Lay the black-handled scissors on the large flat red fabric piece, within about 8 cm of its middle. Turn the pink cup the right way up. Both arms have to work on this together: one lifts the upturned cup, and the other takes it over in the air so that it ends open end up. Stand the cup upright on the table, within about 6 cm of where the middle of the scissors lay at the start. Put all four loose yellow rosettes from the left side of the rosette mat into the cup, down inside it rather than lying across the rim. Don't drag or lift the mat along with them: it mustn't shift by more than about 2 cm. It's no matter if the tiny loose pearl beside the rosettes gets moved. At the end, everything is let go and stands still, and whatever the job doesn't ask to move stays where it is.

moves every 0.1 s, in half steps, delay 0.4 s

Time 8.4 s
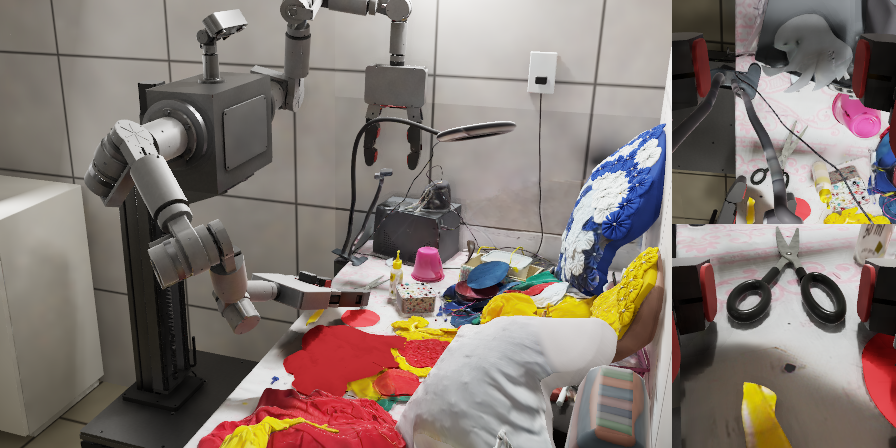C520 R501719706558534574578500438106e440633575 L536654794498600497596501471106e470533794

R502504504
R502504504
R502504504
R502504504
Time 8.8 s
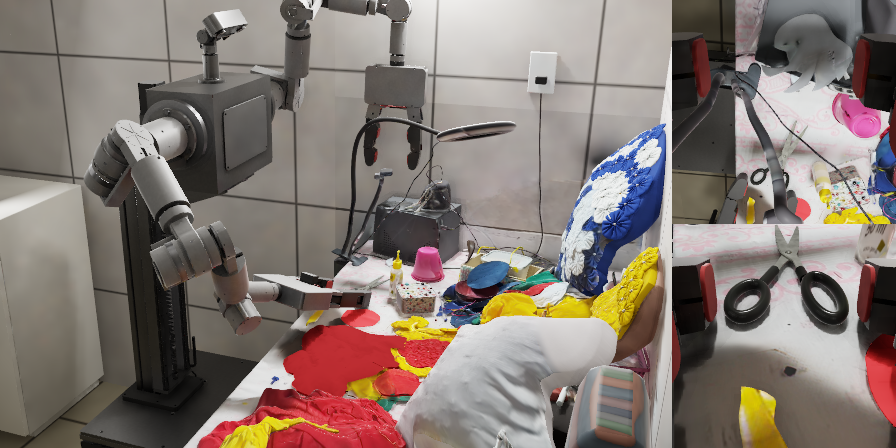C520 R502720707558534574578499438106e440634576 L536654794498600497596501471106e470533794

R502504504
R501504503
R501504503
R502504504
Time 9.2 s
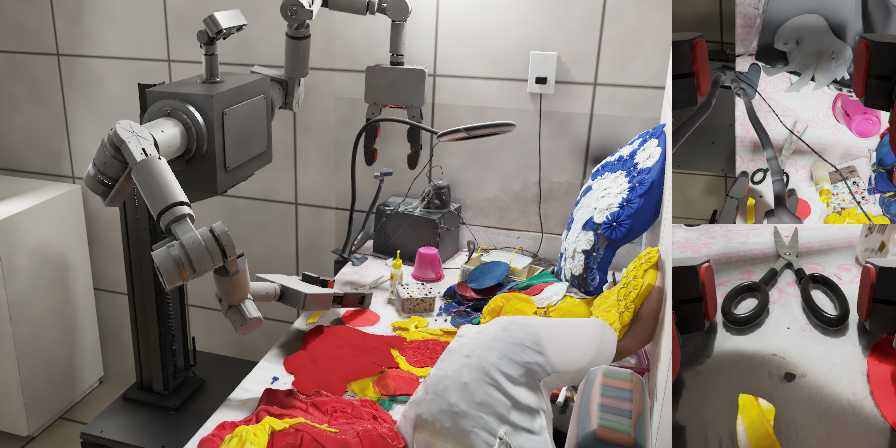C520 R503720708559534574578500438106e441634577 L536654794498600497596501471106e470533794

R502504504
R501506503
R501506503
R502506501
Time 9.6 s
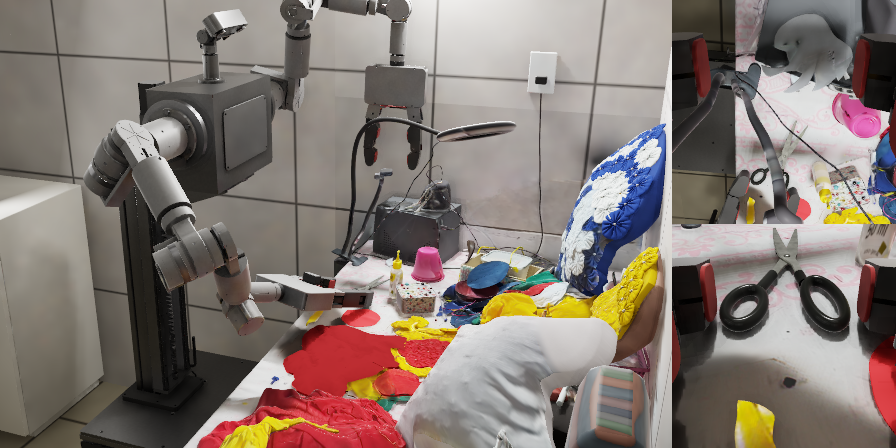C520 R503720708559533574578500437106e441635578 L536654794498600497596501471106e470533794

R502506501
R499504502
R497504501
R498504499498500499495
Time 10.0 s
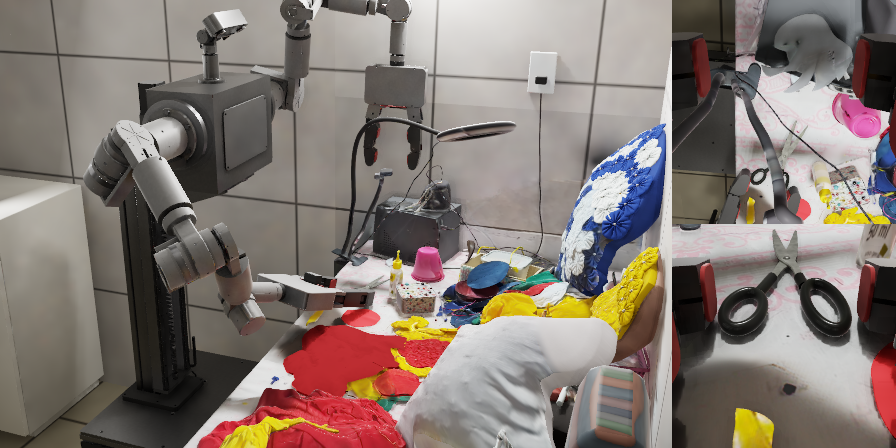C520 R504720709559533574578500437106e442635578 L536654794498600497596501471106e470533794

R498504499498500499495
R497504501500500500489
R498504499500500500489
R498504499500500500489
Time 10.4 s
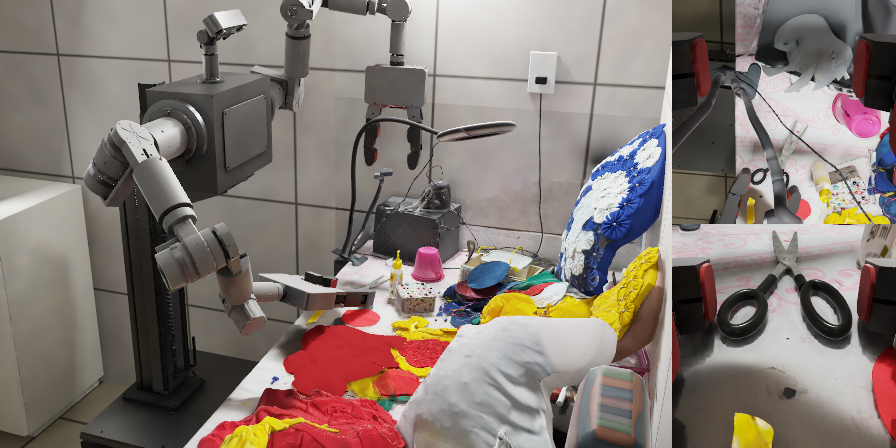C520 R504720710559533574578500437099e442636579 L536654794498600497596501471106e470533794

R500500500498498499489
R500502500498498499489
R498504499500500500489
R498502499500500500489
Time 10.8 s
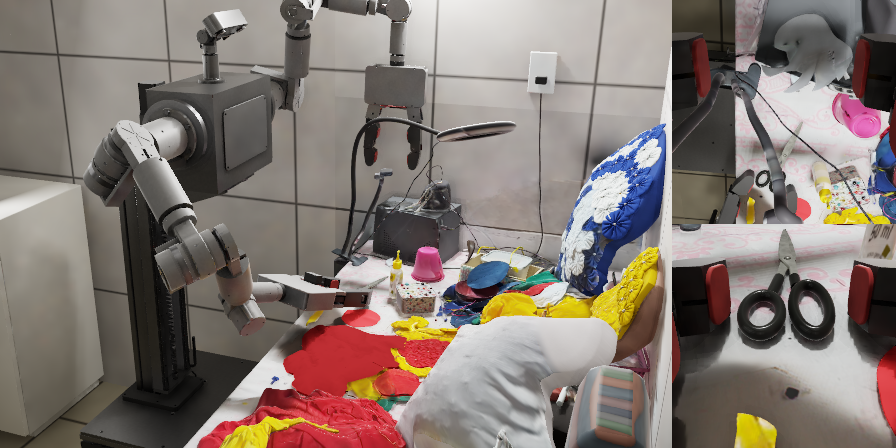C520 R504720710559533574578500437078e442636579 L536654794498600497596501471106e470533794

R500500500500500500489
R500500500500500500489
R500500500500500500495
R500500500500500500495
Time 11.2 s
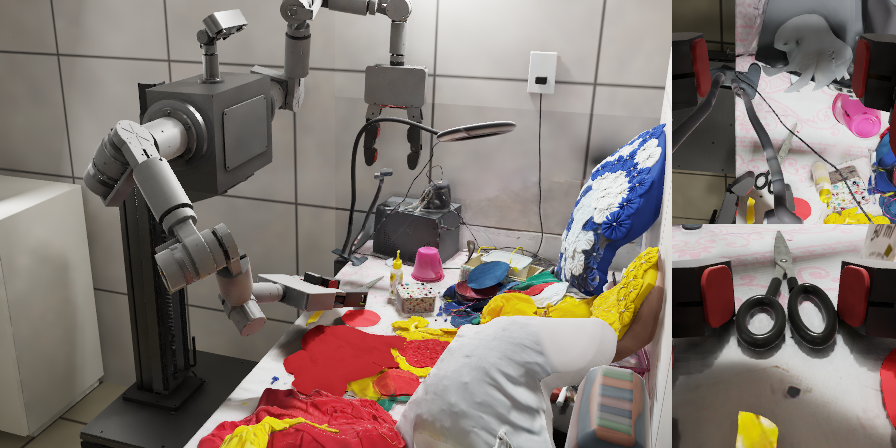C520 R504721710559533574578500438056e442636579 L536654794498600497596501471106e470533794

R500500500500500500495
R500500500500500500505
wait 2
R497488498
R496478495
R497472493
R500480496
R500480496
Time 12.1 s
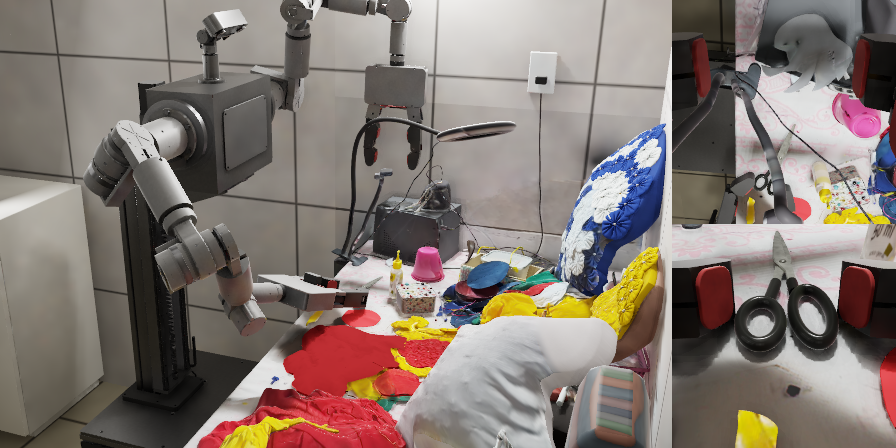C520 R503721710559533574578500438052e442636579 L536654794498600497596501471106e470533794

R498474496
R497470493
R497470493
R499472495
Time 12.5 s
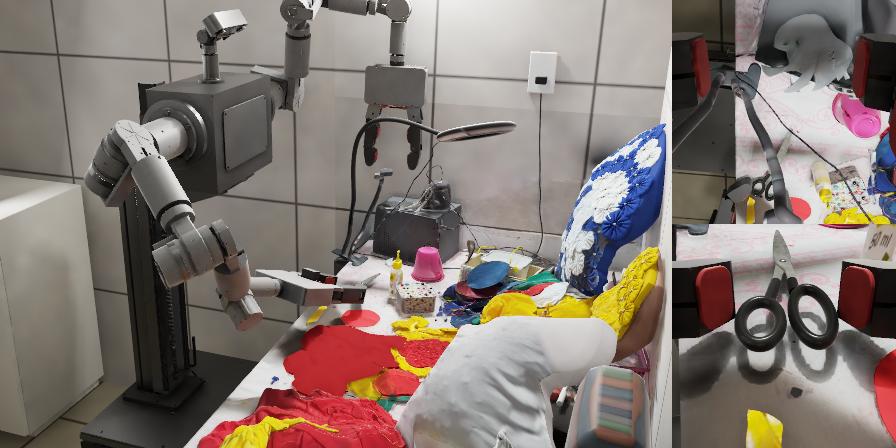C520 R502718709558534574578500438052e441633576 L536654794498600497596501471106e470533794

R499472495
R497472493
R498480496
R501490498
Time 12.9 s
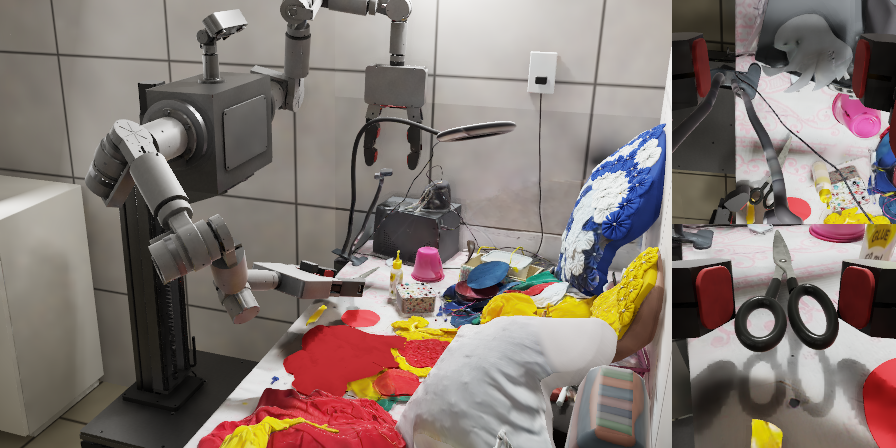C520 R501712708558534574578500438052e440629574 L536654794498600497596501471106e470533794

R502496501
hold
hold
hold
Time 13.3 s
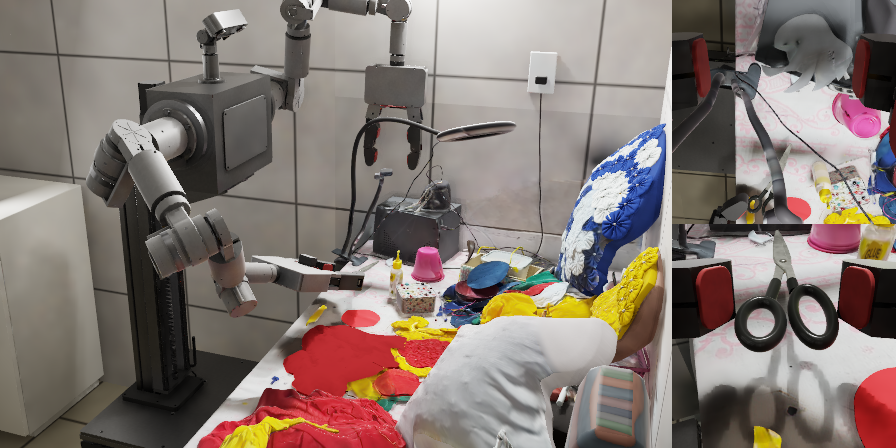C520 R501707707558534574578500438052e439626571 L536654794498600497596501471106e470533794

R494500480498502499500e490496489
R479504431494506494500e470484465
R460500380494510491500e444472443
R448488361494512491500e426462432
R451476377495512492500e427464442
R468478418497510493500e450476463
R487488467499506497500e478492487
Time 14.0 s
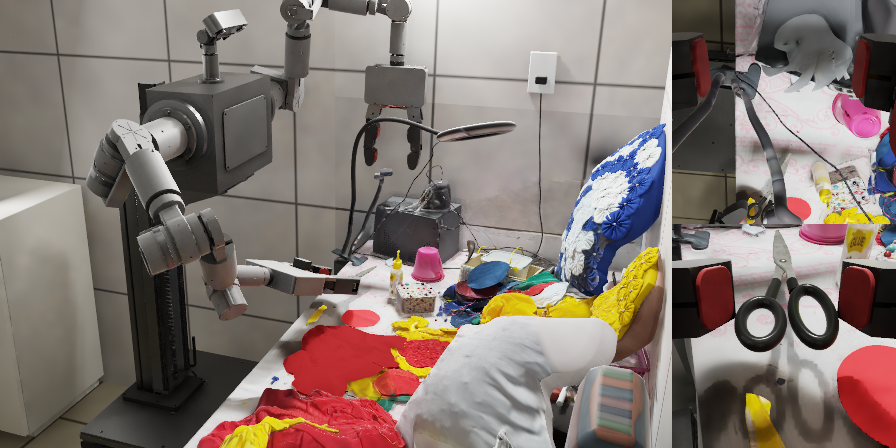C520 R497708697561534571577497436052e436624567 L536654794498600497596501471106e470533794

R499496495
hold
hold
hold
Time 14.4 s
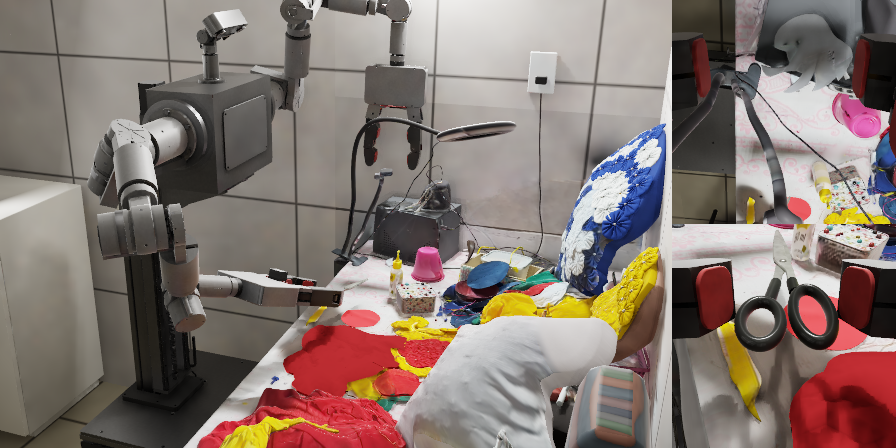C520 R489705676568534565571491430052e424618557 L536654794498600497596501471106e470533794

R503502479503506499500e491504495
R508508425508522502500e464514483
R505518360510540506500e433520471
R492524313509552508500e413518466
R470524298505554508500e411512470
R459518321501544505500e423502477
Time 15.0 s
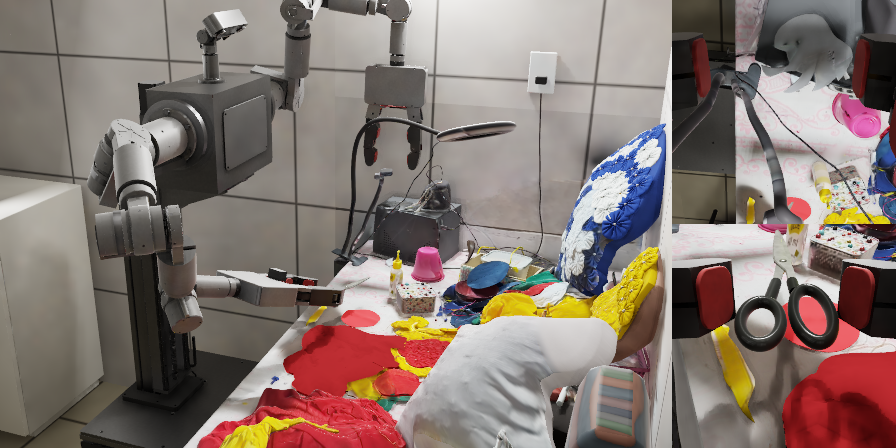C520 R490704672571532563568492427052e421619556 L536654794498600497596501471106e470533794

R465510381501528503500e450498486
R483502450500512500500e480500495
R496500491
hold
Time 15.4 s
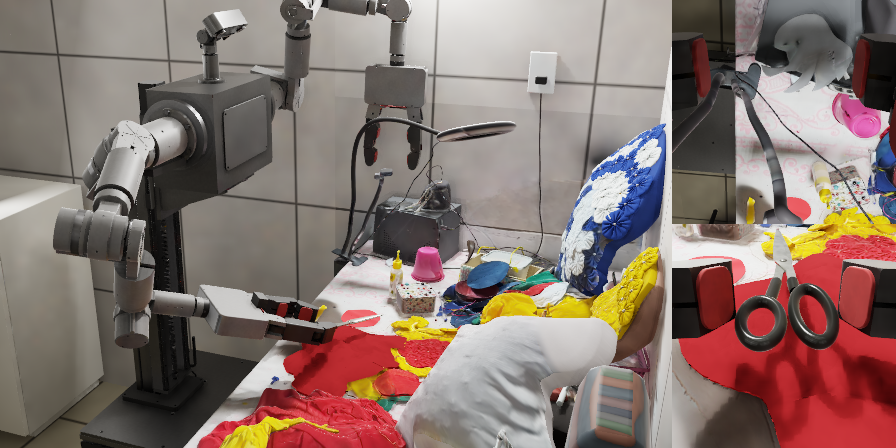C520 R487709635587533537539499408052e406622550 L536654794498600497596501471106e470533794

hold
hold
R500506500
R500510500
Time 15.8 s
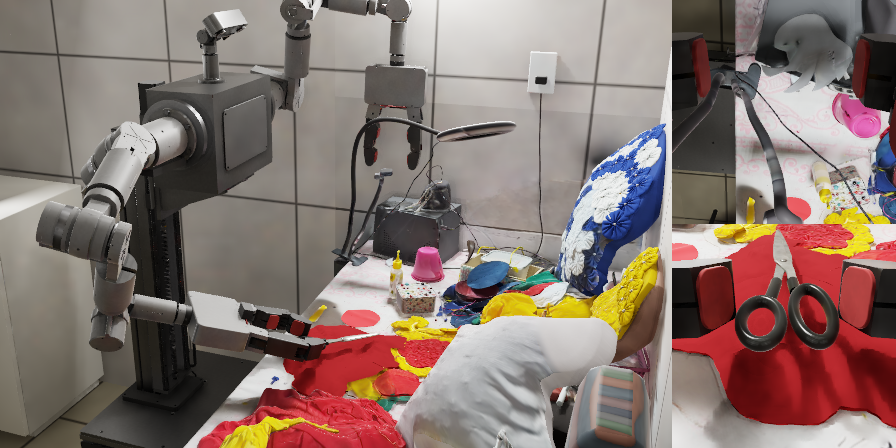C520 R483710624589534529531499405052e401622549 L536654794498600497596501471106e470533794

R499510502
R499510502
R500506500
R502506501
R502506501
R500506500
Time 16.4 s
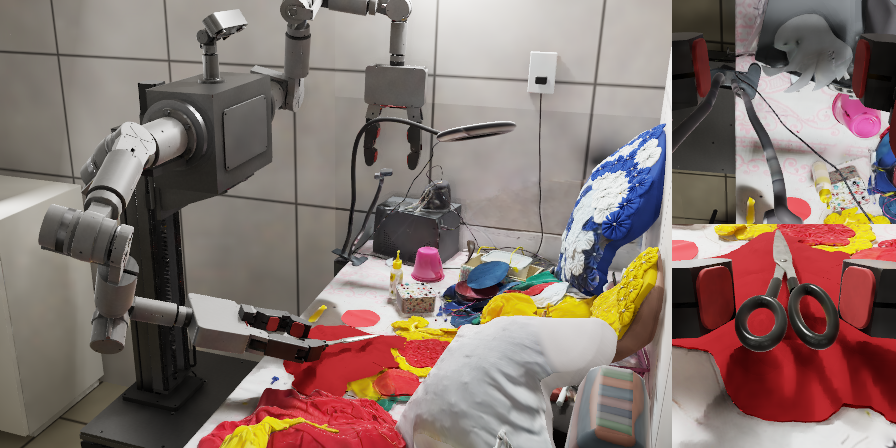C520 R483711625589534529531499405052e401623549 L536654794498600497596501471106e470533794

R500506500
R500506500
R500506500
R500504500
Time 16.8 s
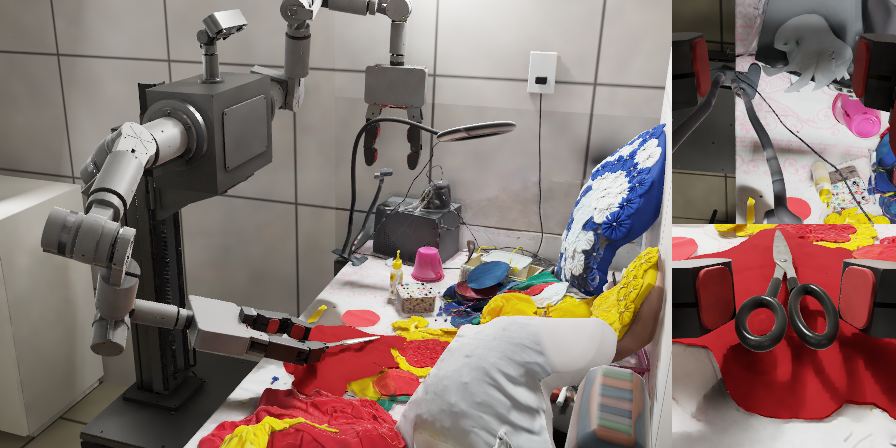C520 R483713625589534529531499405052e402624550 L536654794498600497596501471106e470533794

R499504502
R500506500
R500506500
R500504500
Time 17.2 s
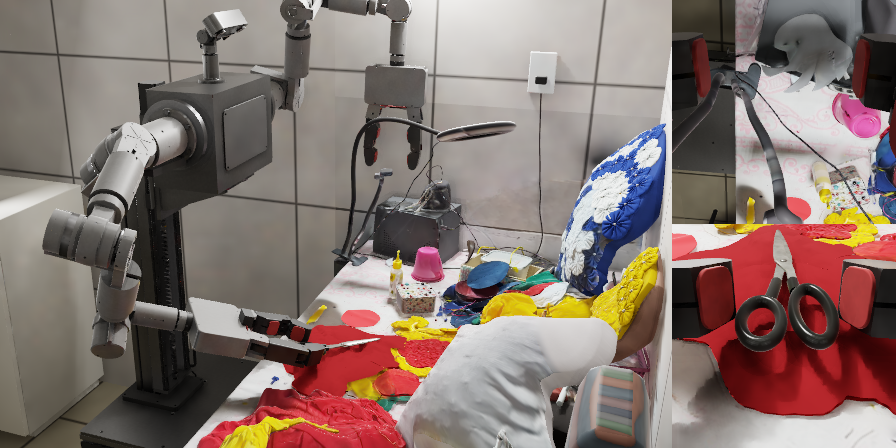C520 R483714625589534529531499405052e402625550 L536654794498600497596501471106e470533794

R500504500
R500506500
R500506500
R500504500
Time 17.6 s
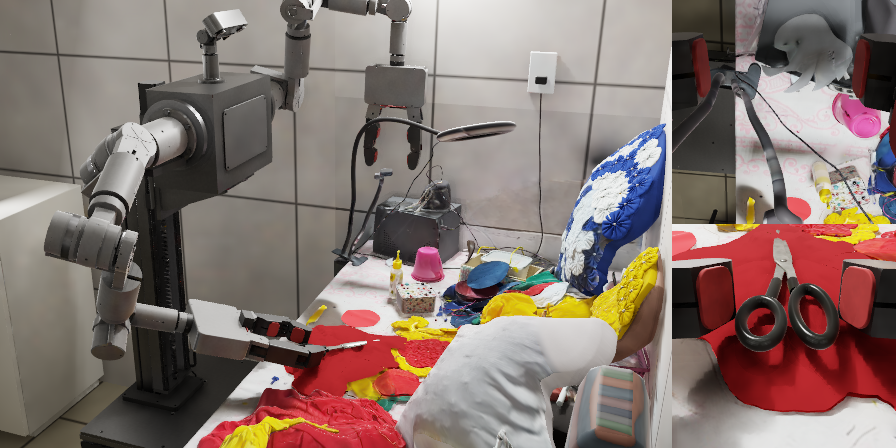C520 R483715625589534529531499405052e403626550 L536654794498600497596501471106e470533794

hold
hold
hold
hold
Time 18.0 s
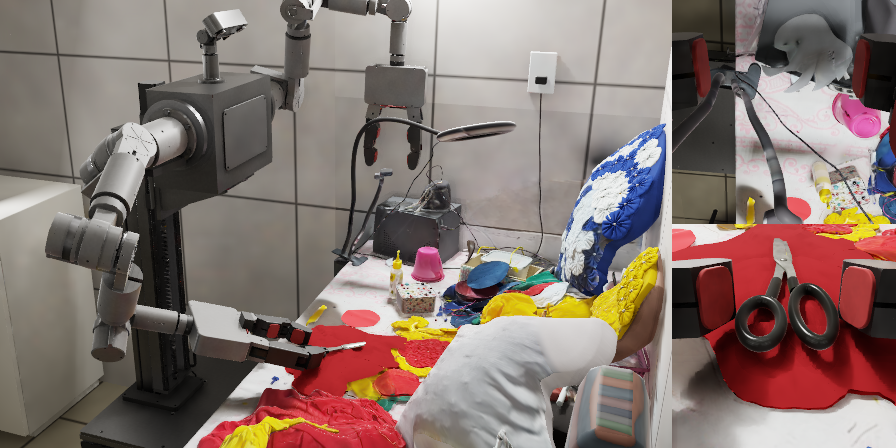C520 R483716625590534529531499405052e403627551 L536654794498600497596501471106e470533794

R500500500502500501540
R500500500502500501540
R500500500500500500540
R500500500500500500520
R500500500500500500510
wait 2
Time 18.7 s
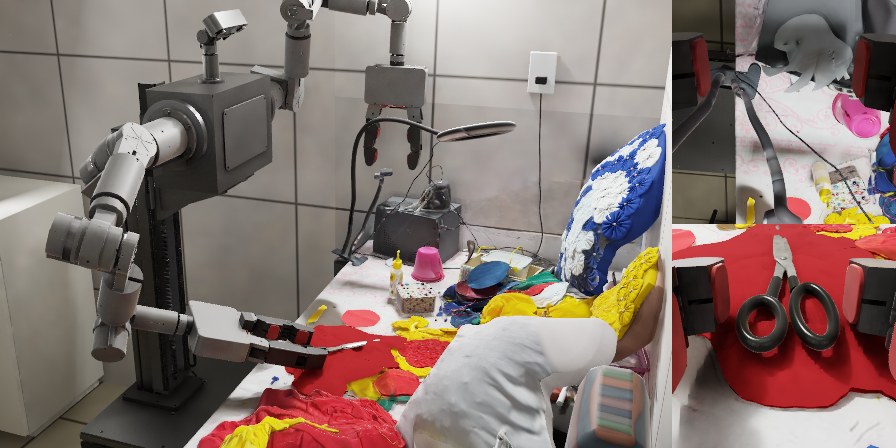C520 R483716625589534529531500405097e403627551 L536654794498600497596501471106e470533794

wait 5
R497488501
R496476500
R497472498
R498482499
R497482498
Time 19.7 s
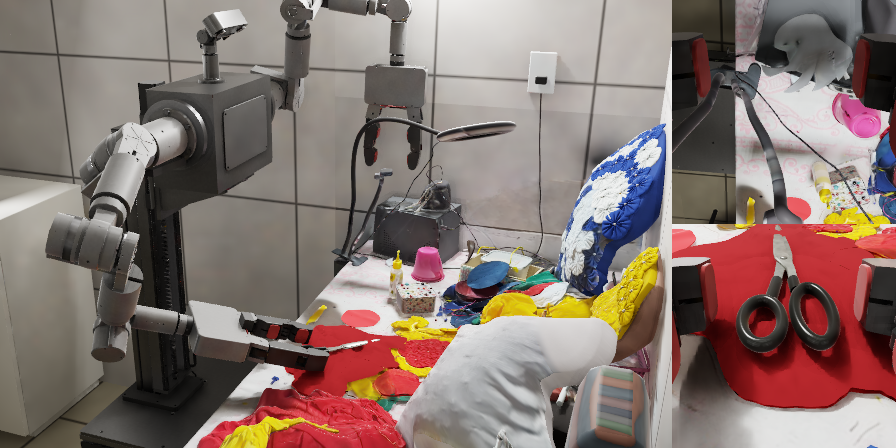C520 R483715625589534529531500405106e403627551 L536654794498600497596501471106e470533794

R495476497
R495472497
R497472498
R497476498
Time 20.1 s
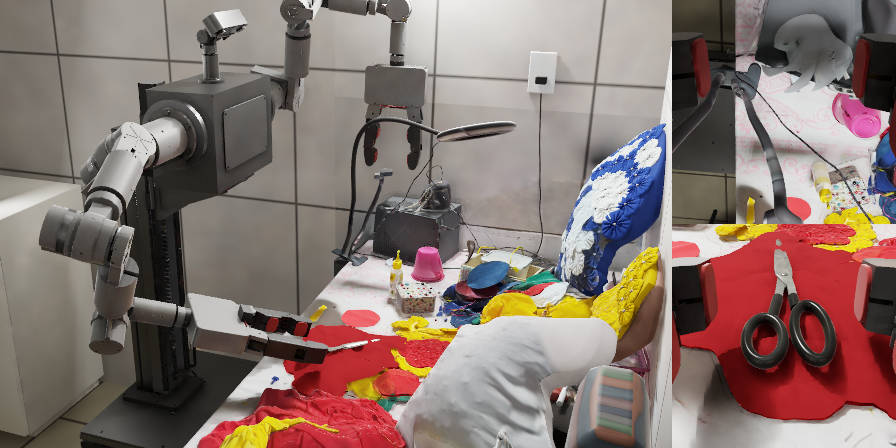C520 R482710625589534529531500405106e400622549 L536654794498600497596501471106e470533794

R497474498500500500495
R497472498500500500495
R497480498500500500493
R498492499500500500493
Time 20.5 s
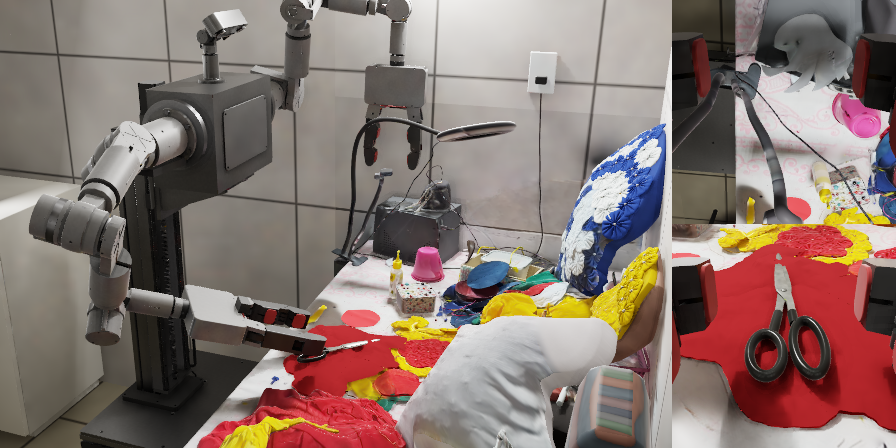C520 R482705624590534529531500405106e398618548 L536654794498600497596501471106e470533794

R500500500500500500493
R500500500500500500493
R500500500500500500493
R500500500500500500493
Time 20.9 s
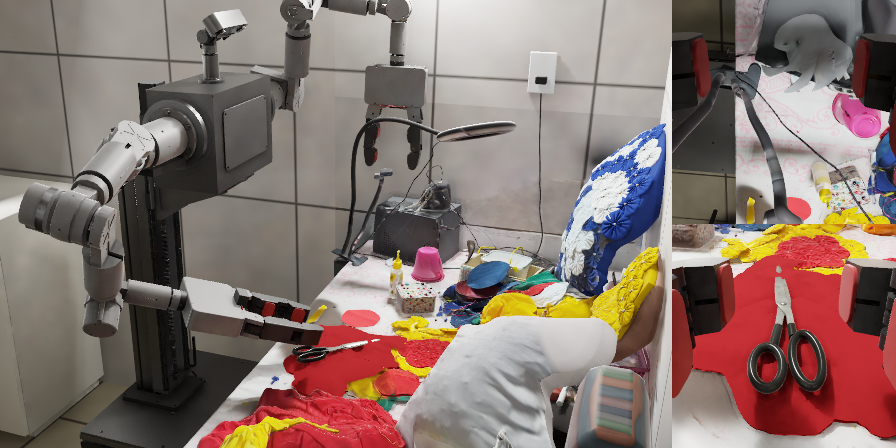C520 R481701624589534529531500405091e395613547 L536654794498600497596501471106e470533794

R500500500500500500493
R500500500500500500493
R500500500500500500493
R500500500500500500493
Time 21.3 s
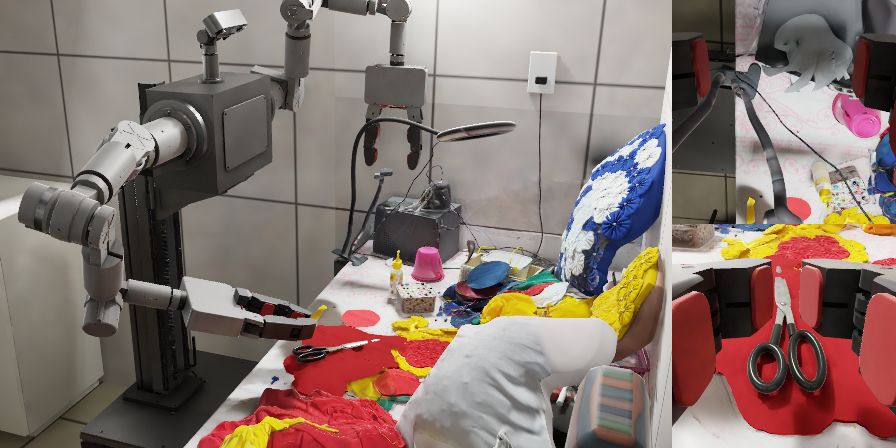C520 R481701624589534529531500405051e395613547 L536654794498600497596501471106e470533794

R500500500500500500493
R500500500500500500493
R500500500500500500496
R500500500500500500493
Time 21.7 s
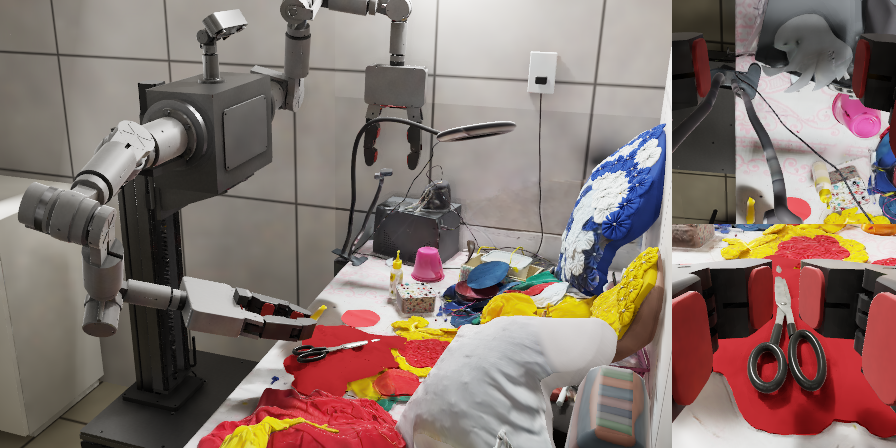C520 R481701624589534529531500405028e395613547 L536654794498600497596501471106e470533794

R500500500500500500496
hold
hold
R500500500500500500507
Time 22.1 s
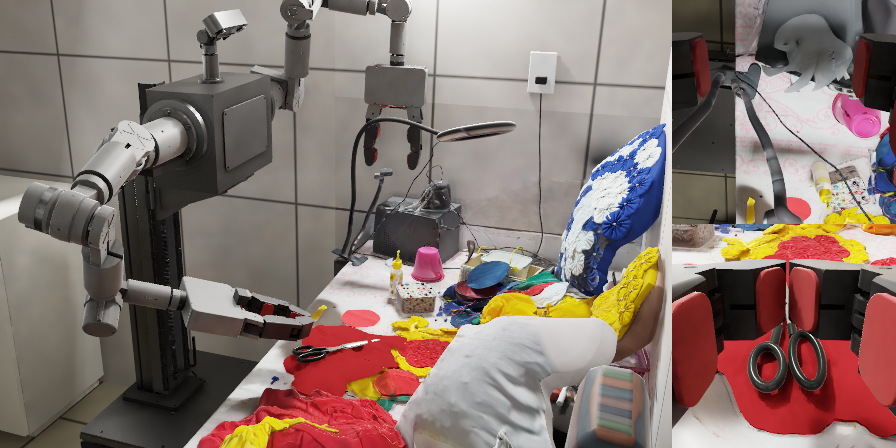C520 R481701624589534529531500405002e395613547 L536654794498600497596501471106e470533794

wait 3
R505502503497498501500e502498501
R520508510496496500500e509498501
R541514520496492500500e520500502
R563518531493490500500e532498505
R581516540490486501500e541494506
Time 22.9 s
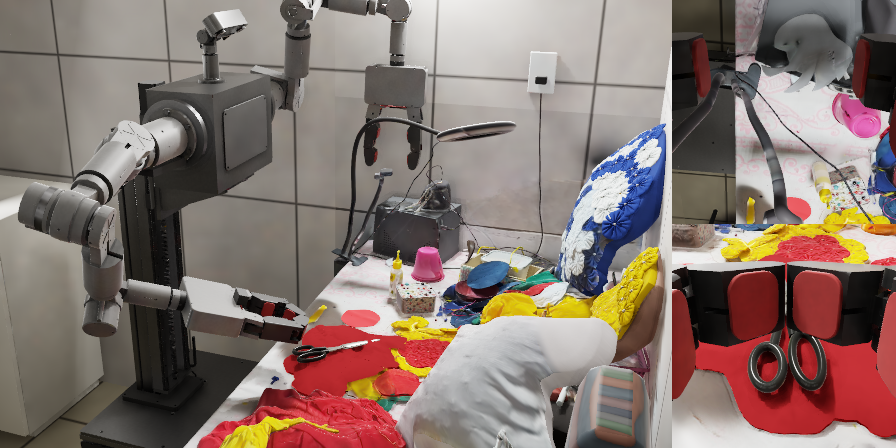C520 R481701624589534530532500405001e396613547 L536654794498600497596501471106e470533794

R593510547490484501500e547488507
R602500555490484501500e554486511
R608488565490482501500e557482514
R606472576490480501500e558474516
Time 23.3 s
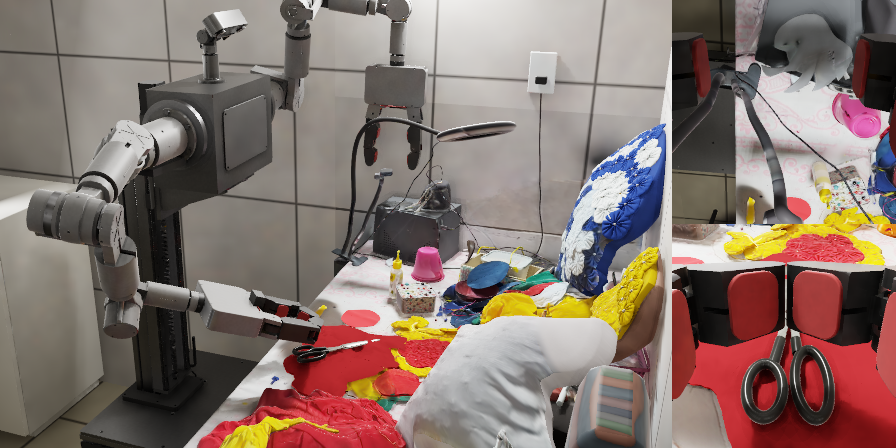C520 R491704629587536533537496407001e400613547 L536654794498600497596501471106e470533794

R599456583492480502500e556468520
R587442592493478503500e555464521
R569432598495478504500e551460524
R550426598496478502500e546460525
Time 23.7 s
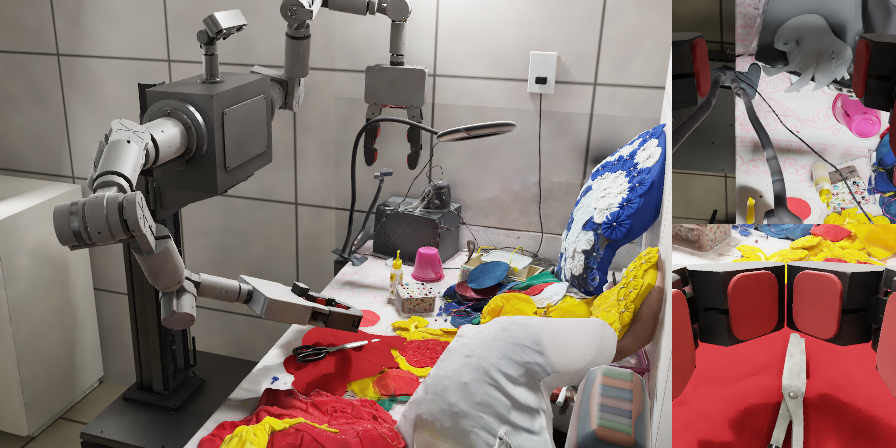C520 R512703641582539541549489413001e410609550 L536654794498600497596501471106e470533794

R533424597496478502500e539462524
R518428590498480503500e533464522
R506438579499482502500e525470520
R500454558499486502500e518478516
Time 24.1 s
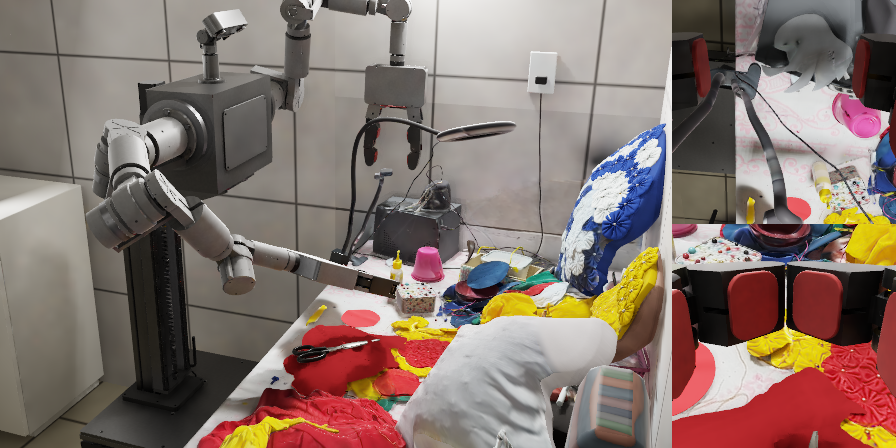C520 R529691660574543552562487422001e421602554 L536654794498600497596501471106e470533794

R496472533499492502500e511486509
R497488512e502494504
hold
hold
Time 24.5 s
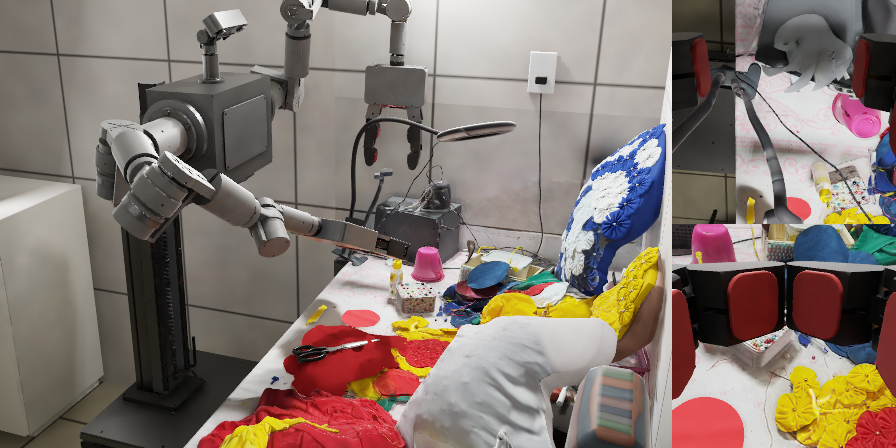C520 R532677677566545561572486432001e427595558 L536654794498600497596501471106e470533794

hold
hold
R503514495497500501500e505500503
R512548479490500505500e514504508
